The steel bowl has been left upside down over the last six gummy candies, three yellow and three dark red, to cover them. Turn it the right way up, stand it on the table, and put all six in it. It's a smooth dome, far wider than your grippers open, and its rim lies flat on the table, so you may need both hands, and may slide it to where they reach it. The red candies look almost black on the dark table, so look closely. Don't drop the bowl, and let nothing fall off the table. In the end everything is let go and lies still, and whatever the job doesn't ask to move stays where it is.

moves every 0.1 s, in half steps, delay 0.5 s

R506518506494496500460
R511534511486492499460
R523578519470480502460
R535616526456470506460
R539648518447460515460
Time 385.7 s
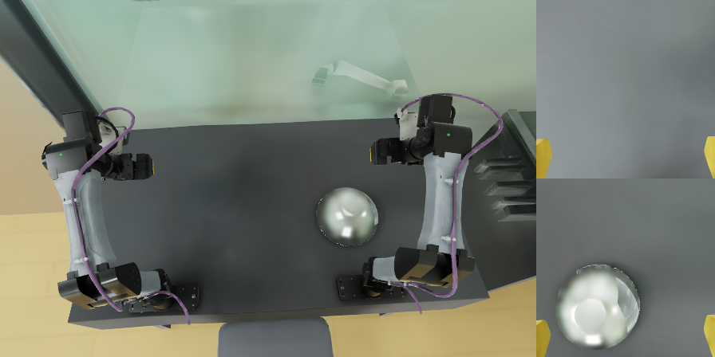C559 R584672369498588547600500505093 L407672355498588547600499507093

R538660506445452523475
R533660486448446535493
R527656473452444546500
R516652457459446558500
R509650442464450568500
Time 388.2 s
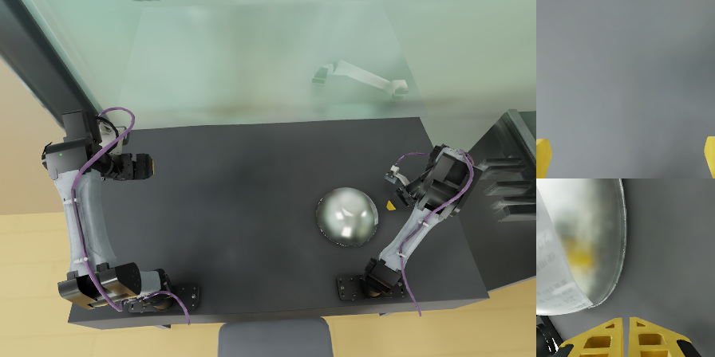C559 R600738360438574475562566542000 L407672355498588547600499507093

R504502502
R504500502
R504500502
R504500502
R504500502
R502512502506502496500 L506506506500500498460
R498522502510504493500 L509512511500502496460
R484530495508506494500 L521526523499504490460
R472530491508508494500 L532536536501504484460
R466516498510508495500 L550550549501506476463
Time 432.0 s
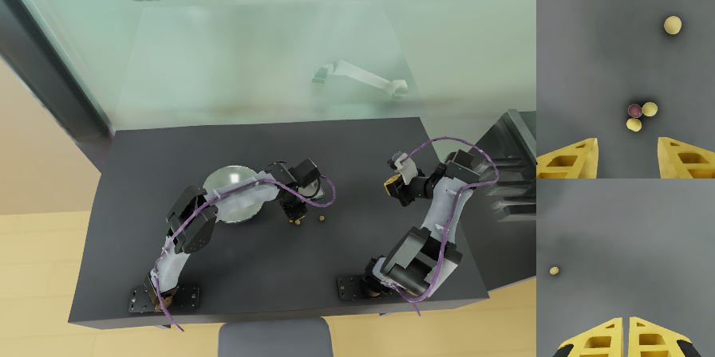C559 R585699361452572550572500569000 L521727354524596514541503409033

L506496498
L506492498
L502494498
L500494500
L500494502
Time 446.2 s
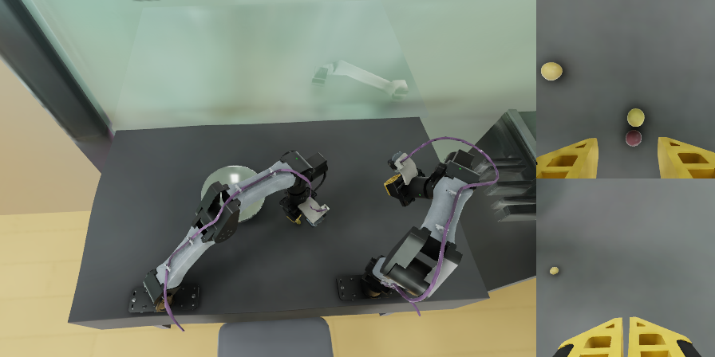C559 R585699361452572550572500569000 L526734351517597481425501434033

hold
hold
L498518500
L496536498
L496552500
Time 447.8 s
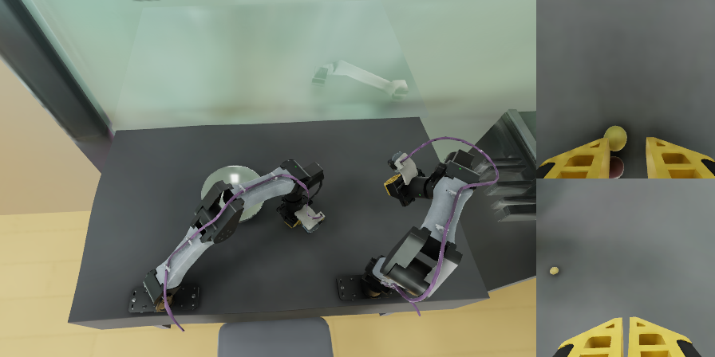C559 R585699361452572550572500569000 L524743349515597479425498434013

L404338543506430500500
L368322565510404499500
L334362579512382499500
L317416583510370503500
L324494581508368502500
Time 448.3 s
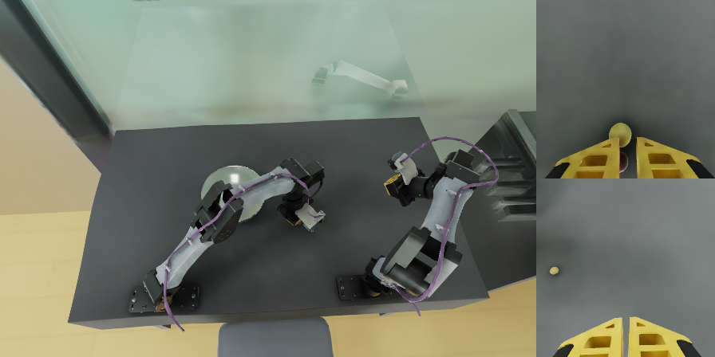C559 R585699361452572550572500569000 L522740349514597478428495431006

L341540590512368499500
L383570586518394495500
L423580584526416493500
L468562576530448492500
L494540568532468492500
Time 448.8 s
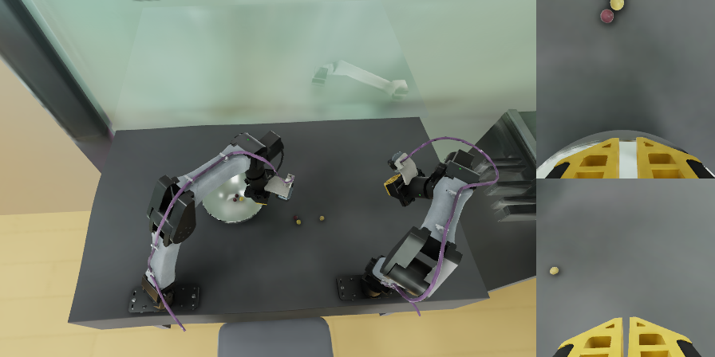C559 R585699361452572550572500569000 L489719359521597490488492401006

L507508566533482490500
L507494558528488493500
L501488548524492495500
L498486542520492497500
L496488536518492499500
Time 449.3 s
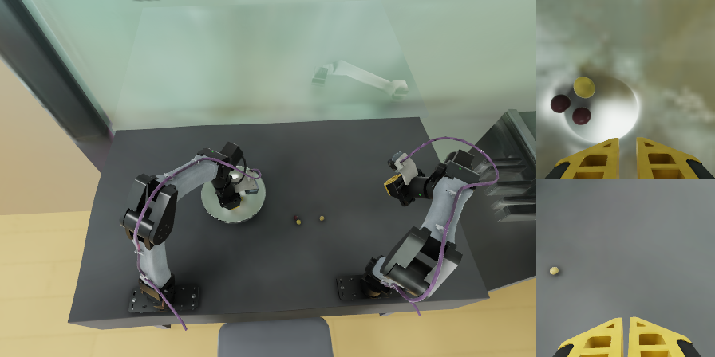C559 R585699361452572550572500569000 L470738362519598497536489407006

L494488534516492499500
L494488530514494499500
L495488522512496499500
L499488514508498498500
L502488506
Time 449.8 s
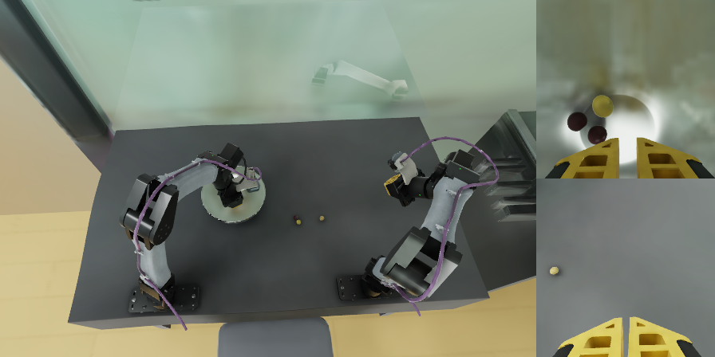C559 R585699361452572550572500569000 L472739366522597503539494408006

L502488502
L502492500
L502496500
hold
hold
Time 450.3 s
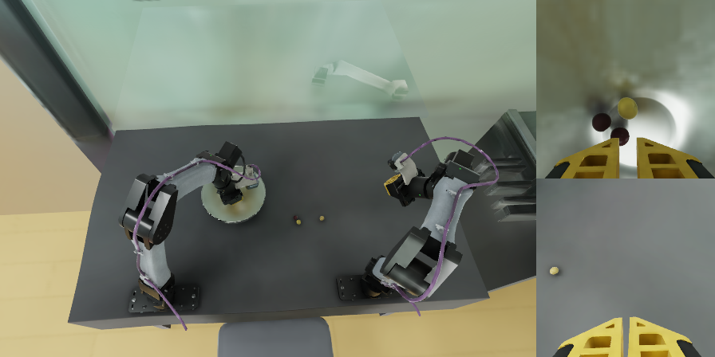C559 R585699361452572550572500569000 L471738369522597509541499409006

hold
L506470496500504500528
L512440495500508500528
L557398479500540502516
L600366459500570504500
L646388426496608506500
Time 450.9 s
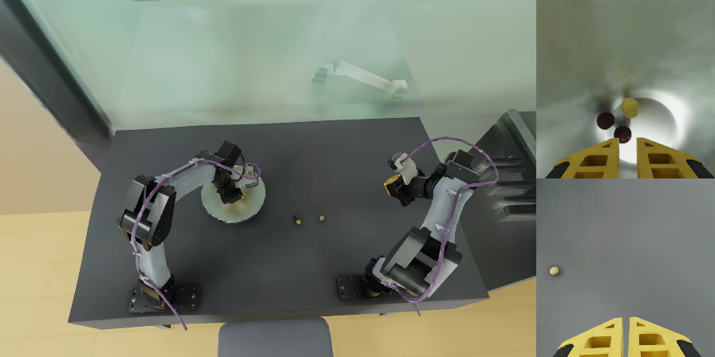C559 R585699361452572550572500569000 L471737370522597510541500409006

L664438396489630513500
L662522382481642521500
L659572378477646525500
L628606393479628519500
L599620409481610513500
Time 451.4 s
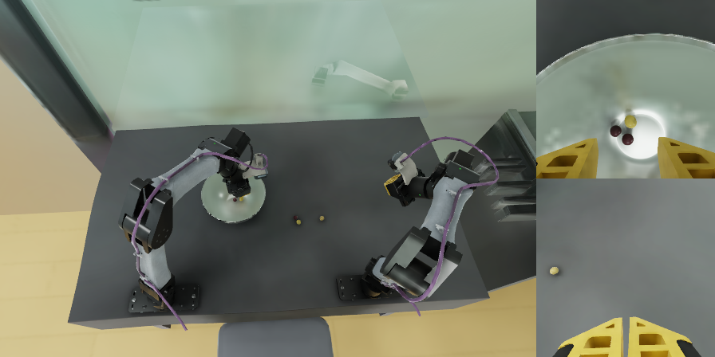C559 R585699361452572550572500569000 L487714371529595515518510402033

L546612432481576511500
L520594459484548507500
L501562472486528503500
L499540476488518501500
L501534478488512501500
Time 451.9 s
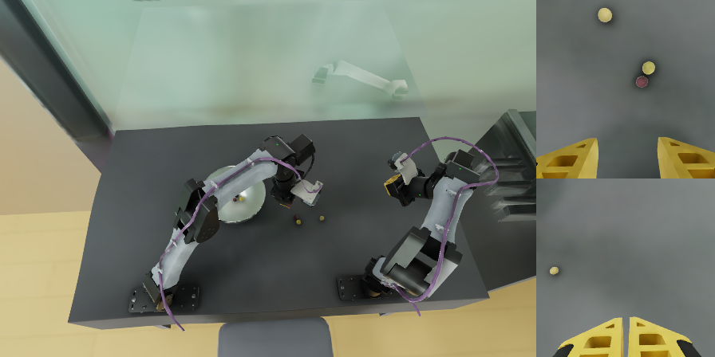C559 R585699361452572550572500569000 L523722355522597492440507420033

L503528480488510501500
L503526480488508501500
L503526480488508501500
L501526482490506503500
L499524486492504504500
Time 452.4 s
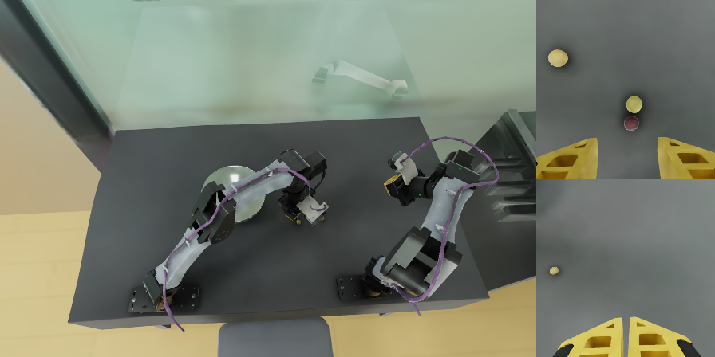C559 R585699361452572550572500569000 L525731352517598486427503432033

L496514492494502504500
L496504494
L496500496
L496498498
L496498498
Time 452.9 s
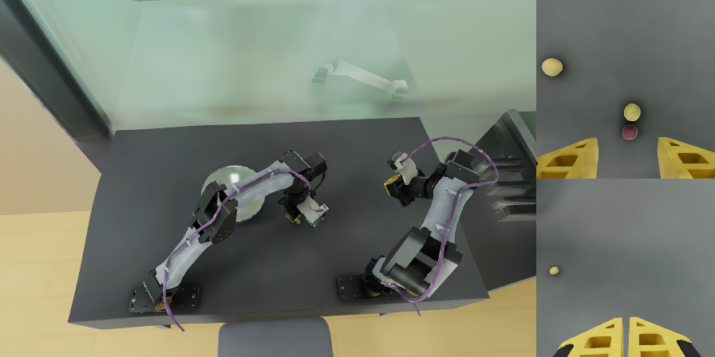C559 R585699361452572550572500569000 L526733351517597482425501434033

L496498498
hold
hold
L500496502
hold
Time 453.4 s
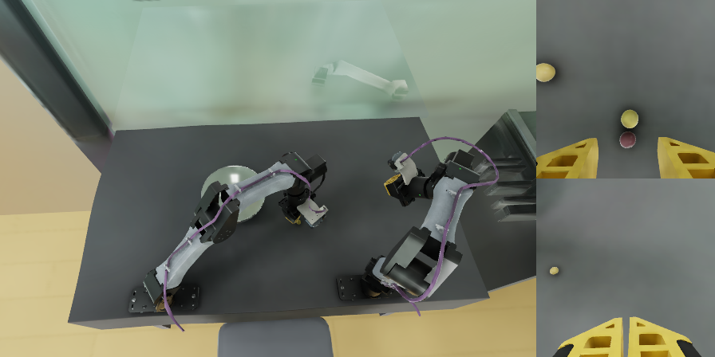C559 R585699361452572550572500569000 L526734350517597481425500434033

hold
hold
hold
L500518502
L500536502
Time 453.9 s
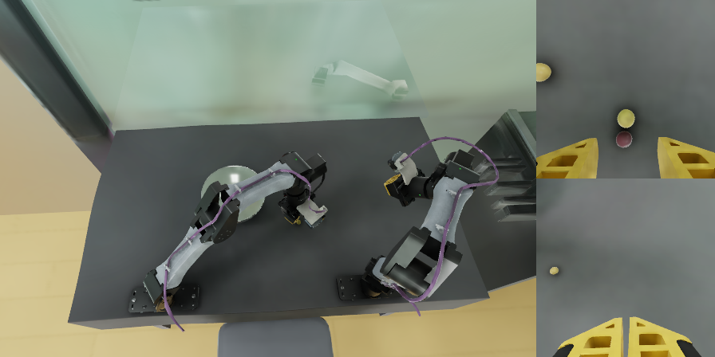C559 R585699361452572550572500569000 L525734350516597480425499434033

L502554502
L504566504
L510558507
L512548509504500494500
L511534511506500494484
L512528509506500494484
L510520509504500494481
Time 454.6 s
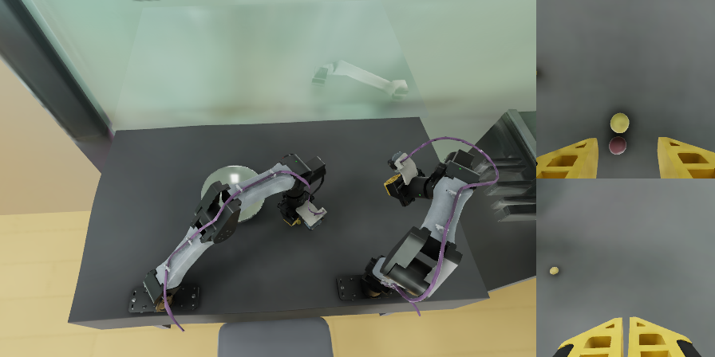C559 R585699361452572550572500569000 L524739349514597479425496434033

L506518506504500496489
L504486506504498496495
L500458506
L475404517504480498500
L451352525504462498500
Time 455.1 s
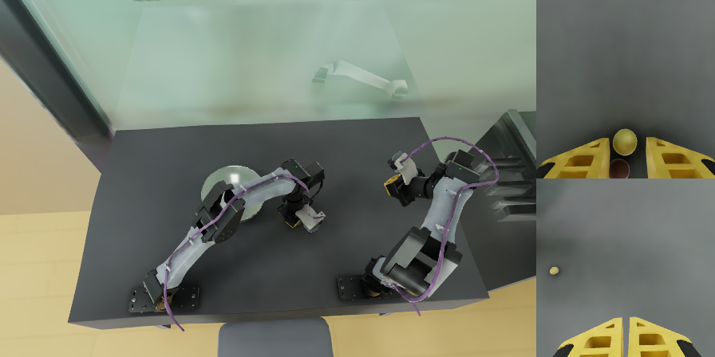C559 R585699361452572550572500569000 L524744349515597479425497434013

L402332543506430500500
L365322561510404499500
L330368569508382500500
L316424570506370504500
L322502571504366504500
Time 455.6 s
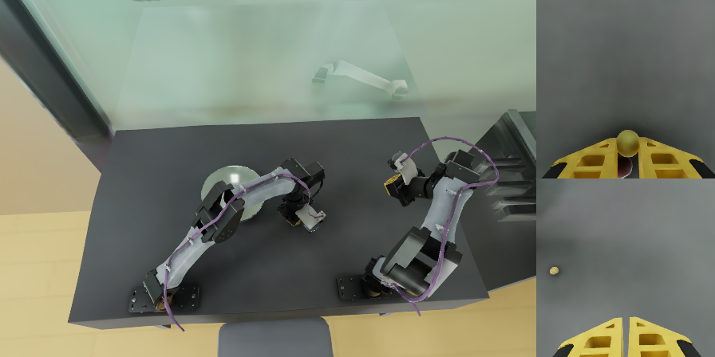C559 R585699361452572550572500569000 L523740349514597479428495431009

L338544580510368501500
L382576576516392497500
L422584574524416493500
L467568564528448491500
L493546558528468491500
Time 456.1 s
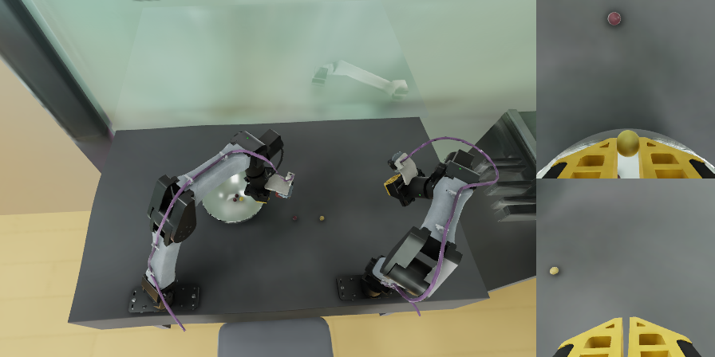C559 R585699361452572550572500569000 L490718360521597491488493401009

L507512554528482491500
L503498548526486493500
L498496536520490497500
L493496528516492499500
L493494524514492501500
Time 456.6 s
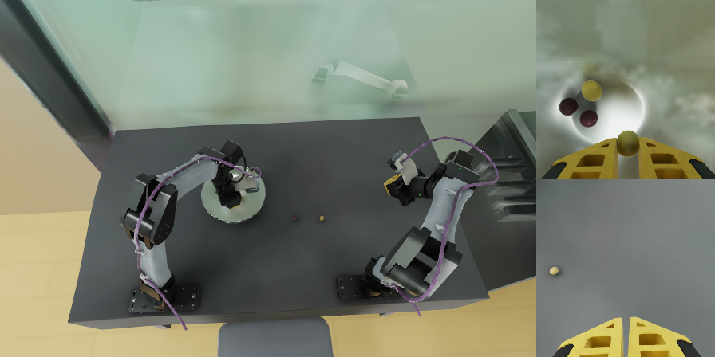C559 R585699361452572550572500569000 L471737364520598498536490407009

L491494524514492501500
L493492520512494501500
L495490516510496499500
L499488512508498498500
L502488506506498498500
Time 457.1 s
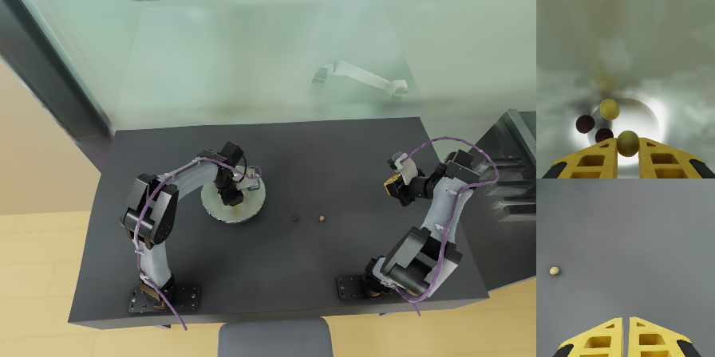C559 R585699361452572550572500569000 L472738367523597504538495408009

L502490502
L502496498
hold
L500502496
hold
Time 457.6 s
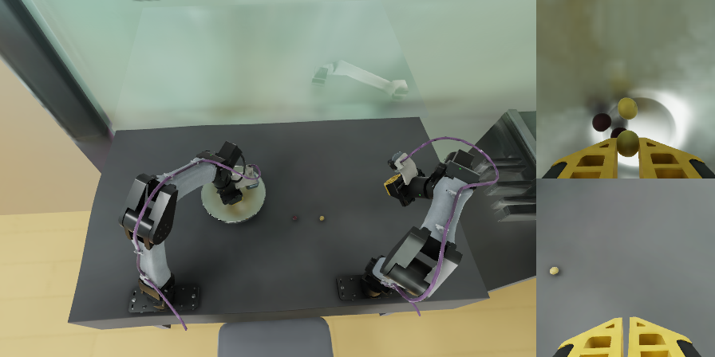C559 R585699361452572550572500569000 L471738370522597509541499409009

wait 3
L502500498500502500516
L502498498500502500516
L506470496500502500520
L510442497500504500511
L551400485500512500506
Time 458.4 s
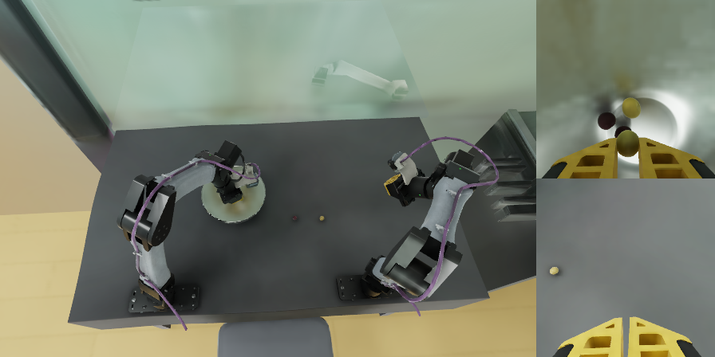C559 R585699361452572550572500569000 L471737370522597510542500409008

L592364473500520500500
L639382447498530500500
L658420424492534504500
L659494414485534511500
L658554420483532515500
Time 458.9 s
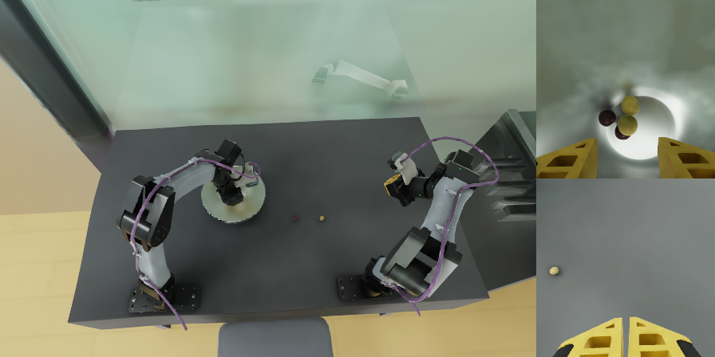C559 R585699361452572550572500569000 L473732371523597511541501409033

L623606438485524517500
L594624457489518515500
L555608481495510510500
L536586506
L521554513
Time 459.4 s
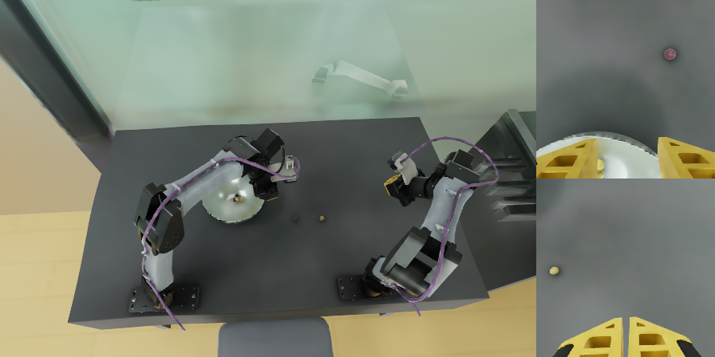C559 R585699361452572550572500569000 L509713360531595509515504401033

L513540511
L510534509
L506534506
L504534504
L502530502
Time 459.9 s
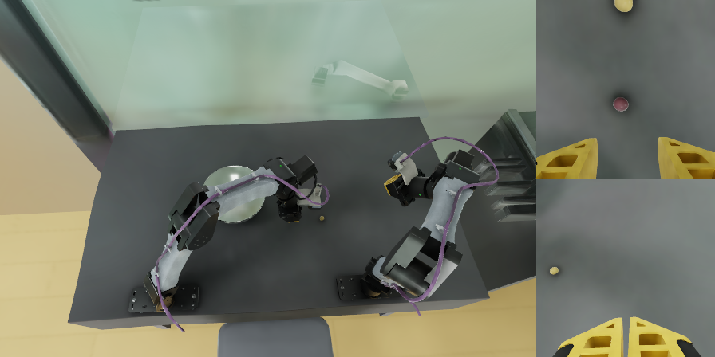C559 R585699361452572550572500569000 L520730352525597501505500400033

L500518502
L500506502
hold
hold
hold
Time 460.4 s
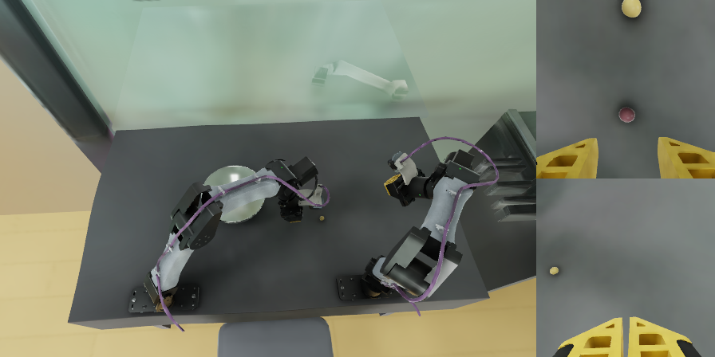C559 R585699361452572550572500569000 L521733353524597502506500400033

hold
L500516500
L500534500
L498552500
L500560500
L502552502
L506538504
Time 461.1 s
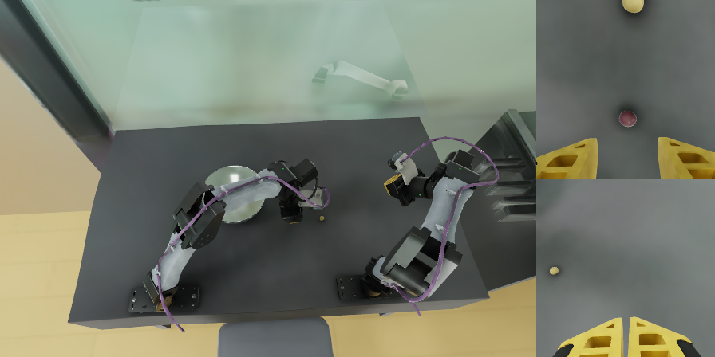C559 R585699361452572550572500569000 L522734354524597502506500400033

L506524504502500496484
L506516502500500496484
L502512500500500498481
L502508500500500500489
L498482498498500500495
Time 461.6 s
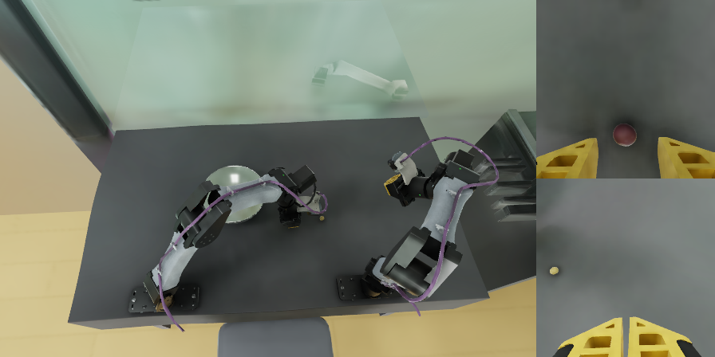C559 R585699361452572550572500569000 L521744353523597501506499400033

L494456500
L474404505498494502500
L453352514500488500500
L406328527500476498500
L366320537502466498500
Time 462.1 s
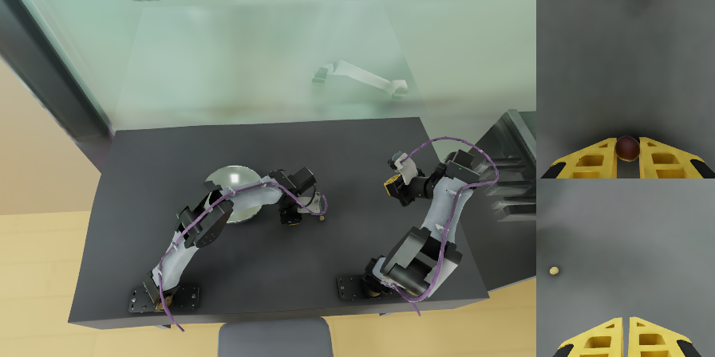C559 R585699361452572550572500569000 L522745354525597502506501400009

L330364541500458498500
L310420536496454504500
L308500524492456508500
L325546523492460506500
L373576517498470502500
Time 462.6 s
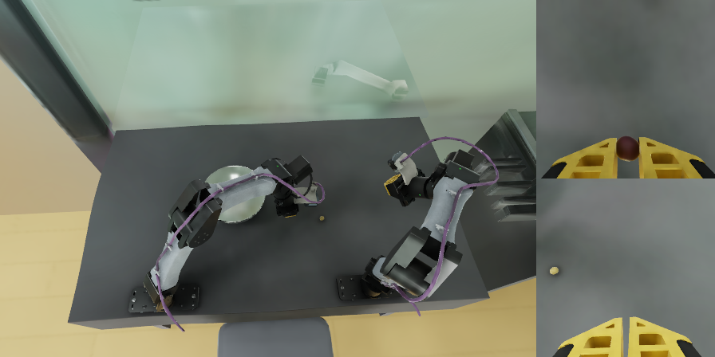C559 R585699361452572550572500569000 L513726359526596505515501401009

L423580524506482496500
L473556527515494491500
L499536528517500491500
L509512526517502491500
L507500522512502493500
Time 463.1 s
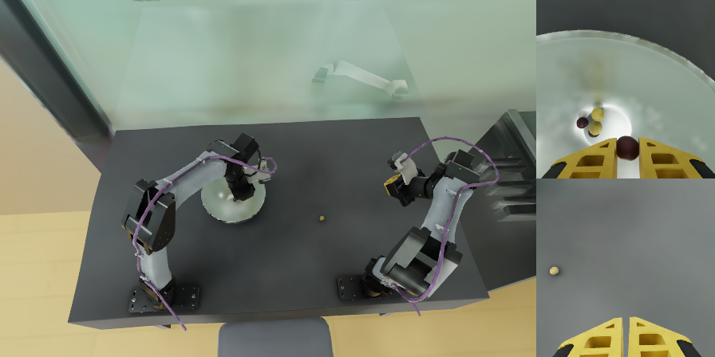C559 R585699361452572550572500569000 L475728365518598505547496412009

L501496512508502496500
L500494508504502496500
L498496504
L496496502
L496496500
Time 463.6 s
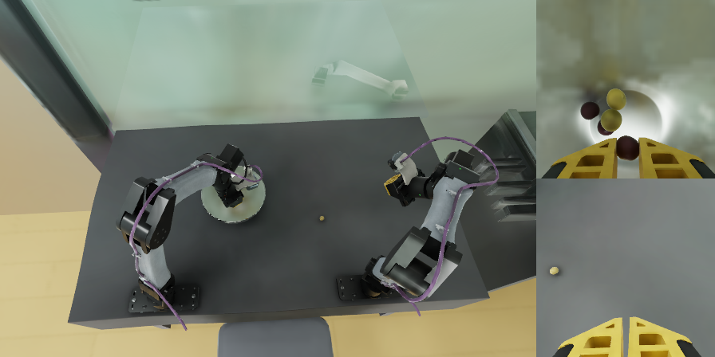C559 R585699361452572550572500569000 L471738367520597510550499414009

L498496498
L502494498
L504492500
L504492500
L504492500
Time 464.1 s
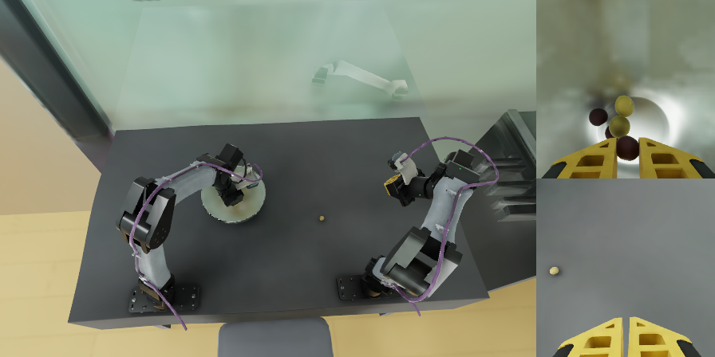C559 R585699361452572550572500569000 L471738368520597512551500414009

L504492500
L504492500502502498515
L504490500502500498515
L508460500500502498520
L514432499500502498511
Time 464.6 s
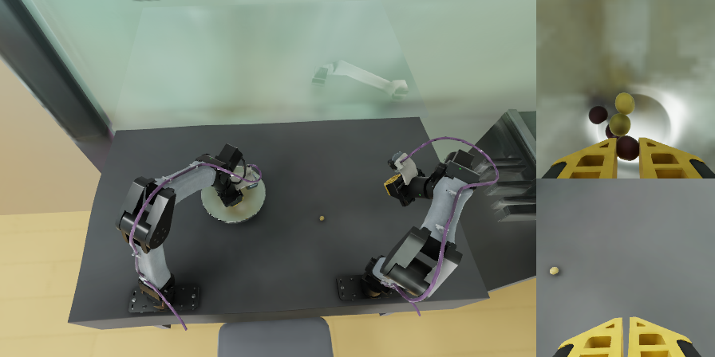C559 R585699361452572550572500569000 L471738368520597511550500413009

L559390489500508500506
L598362473498514500500
L647386452494522504500
L668428435490522507500
L672498429481520515500
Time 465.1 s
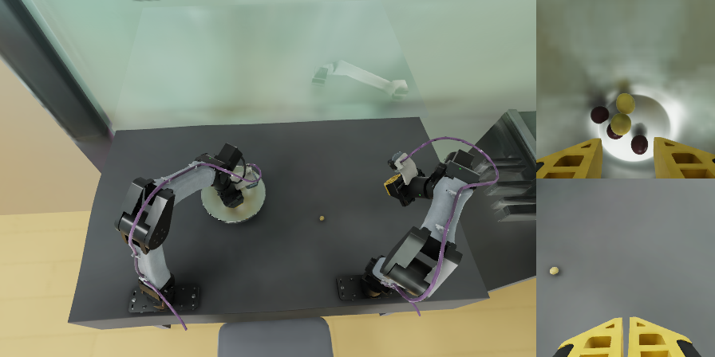C559 R585699361452572550572500569000 L471735369522597513549501413033

L670548433479518523500
L665580441483516523500
L663590449489516521500
L634606457493512520500
L610622464495508520500
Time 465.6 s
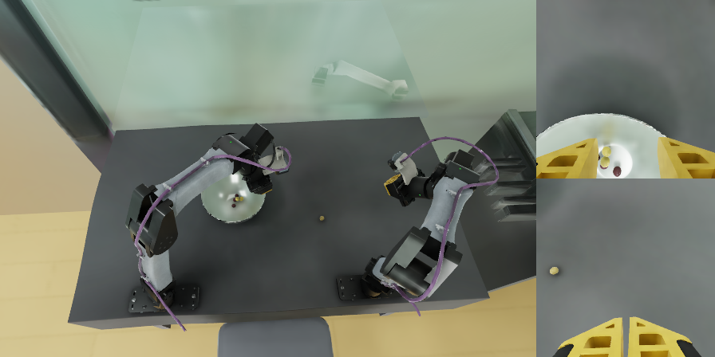C559 R585699361452572550572500569000 L505708365533593516531505405033

L551620475493500522500
L515610485495496522500
L484578493495492520500
L484552499499492516500
L492536504501492510500
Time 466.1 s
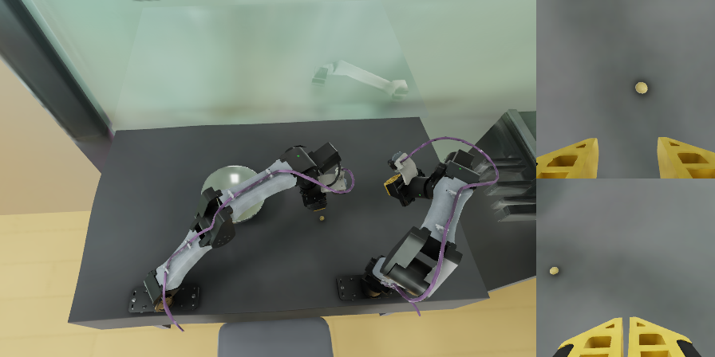C559 R585699361452572550572500569000 L543720355533594505512501401033

L498524508504494506500
L498524508504494506500
L498524508504494506500
L498522506504494506500
L498522502502496506500
